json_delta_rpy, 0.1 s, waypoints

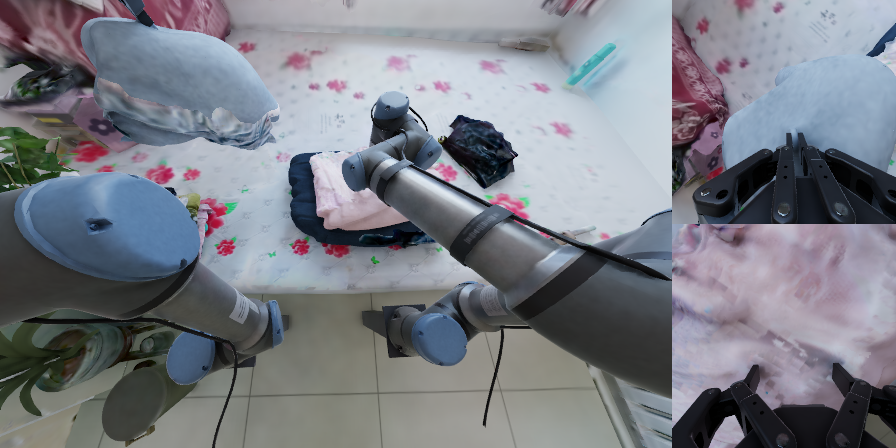R 509 -206 171, 0 -7 -100, -74 -67 5, 88. L 675 354 557, 37 2 -93, -62 -74 -27, 9. Camera 91 -26 761, 40 -5 -92, -5 -100 3

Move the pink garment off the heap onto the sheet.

{"right": {"position": {"x": -0.4, "y": -2.1, "z": -3.0}, "rotation": {"roll": -0.2, "pitch": 0.2, "yaw": 0.0}}, "left": {"position": {"x": 0.0, "y": 0.0, "z": 0.1}, "rotation": {"roll": 0.3, "pitch": -0.1, "yaw": 0.3}, "grip": 0.00}}
